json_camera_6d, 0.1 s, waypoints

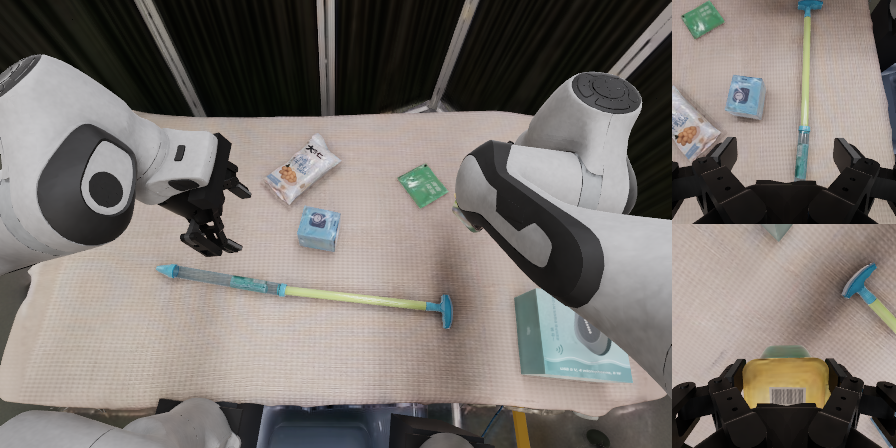R 293 -21 701, 2 37 93, -80 56 -20, 69. L -154 -5 604, 41 37 83, -7 92 -38, 85. Camera 848, 0 -38 -93
{"right": {"position": [0.293, -0.021, 0.701], "rotation": [0.599, 0.740, -0.307, -0.800, 0.565, -0.201], "gripper": 0.069}, "left": {"position": [-0.154, -0.005, 0.604], "rotation": [0.911, -0.096, -0.401, -0.068, 0.924, -0.377], "gripper": 0.085}}

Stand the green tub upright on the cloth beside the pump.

{"right": {"position": [0.213, -0.032, 0.673], "rotation": [0.842, 0.499, -0.206, -0.540, 0.781, -0.314], "gripper": 0.029}, "left": {"position": [-0.104, -0.020, 0.621], "rotation": [0.832, -0.163, -0.530, -0.060, 0.924, -0.377], "gripper": 0.085}}
